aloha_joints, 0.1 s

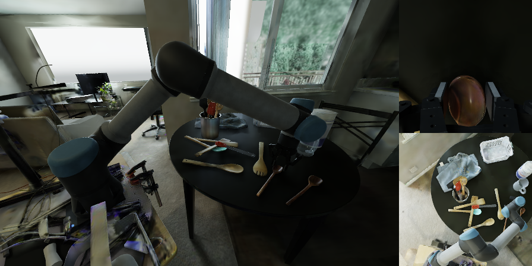R joints -220 -39 64 -108 -96 -39, 653 -397 26, -15 0 -99, 0 -100 0, 35. Camera 70 -490 444, 59 66 -46, 74 -68 -3
[-3.832, -0.684, 1.116, -1.885, -1.668, -0.682, 0.41]

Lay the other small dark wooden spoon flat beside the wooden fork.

[-3.831, -0.685, 1.120, -1.889, -1.668, -0.683, 0.59]
